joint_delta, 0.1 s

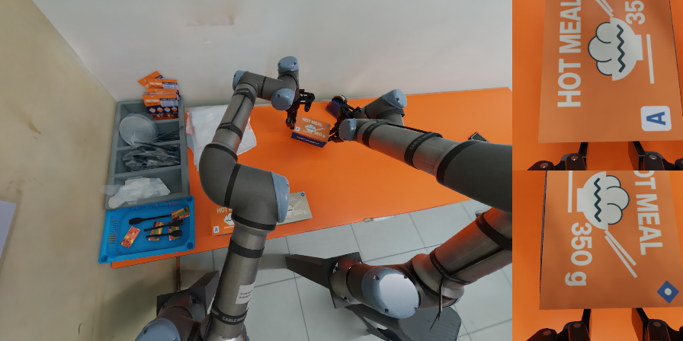R joints -97 -119 -105 -39 108 -67, 612 -428 49, 17 30 -94, 87 -49 0, 41. L joints -114 -158 -27 -87 70 95, 704 -260 48, -17 -29 -94, -87 49 1, 40. Camera 190 88 777, 37 -15 -92, -18 -98 9

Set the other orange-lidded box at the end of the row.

R501505502496501500499 L499504503496499499501
